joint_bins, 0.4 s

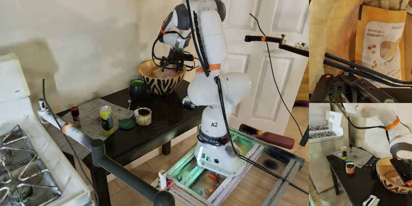R joints -29 33 -10 -102 30 139 -28, 565 -394 115, 25 10 -96, 50 84 21, 88. Camera -426 849 859, 57 -63 -52, -74 -67 0

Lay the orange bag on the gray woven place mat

99 122 147 127 159 103 76 137
